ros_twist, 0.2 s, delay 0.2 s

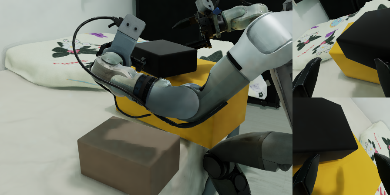R 337 -59 717, 74 59 -32, 66 -54 53, 78. L 378 110 704, 45 -89 -9, -83 -38 -42, 78. Camera -176 682 941, 60 -69 -42, -76 -65 -2

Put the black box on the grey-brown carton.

right_twist: {linear: {x: -0.020, y: 0.170, z: -0.026}, angular: {x: 0.00, y: 0.01, z: 0.40}}
right_gripper: {position: 0.078}
left_twist: {linear: {x: -0.071, y: 0.174, z: -0.028}, angular: {x: 0.02, y: 0.00, z: 0.36}}
left_gripper: {position: 0.078}
